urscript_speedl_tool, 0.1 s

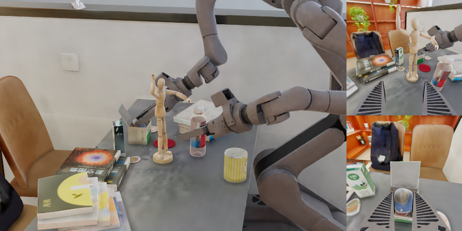R -133 757 1807, -77 64 4, 5 0 100, 48. L 63 660 1472, -63 50 59, 68 -1 73, 99. Camera 845, 0 38 93, 100 0 0

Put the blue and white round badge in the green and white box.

speedl(in_tool([0.001, 0.007, 0.000, -0.03, -0.01, 0.01]), a=5) # right
rq_move(121) # right
speedl(in_tool([0.000, 0.000, 0.000, 0.00, 0.00, 0.00]), a=5) # left
rq_move(43) # left
